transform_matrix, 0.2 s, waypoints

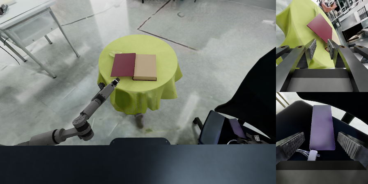R 239 -710 -229, 67 4 -74, 6 -100 0, 80. L 481 140 85, 87 -27 -42, 16 -66 74, 30. Base. Camera 63 0 656, 52 1 -85, 0 -100 -2
right matrix: 0.742 0.056 0.668 0.239 0.039 -0.998 0.040 -0.710 0.670 -0.004 -0.743 -0.229; gripper: 0.080
left matrix: 0.471 0.156 0.868 0.481 0.707 -0.656 -0.266 0.140 0.528 0.739 -0.419 0.085; gripper: 0.030
base: 0.000 0.000 0.000

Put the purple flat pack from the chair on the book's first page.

right matrix: 0.742 0.056 0.668 0.239 0.040 -0.998 0.040 -0.711 0.669 -0.003 -0.743 -0.232
left matrix: 0.470 0.154 0.869 0.481 0.707 -0.655 -0.266 0.140 0.528 0.740 -0.417 0.085; gripper: 0.032
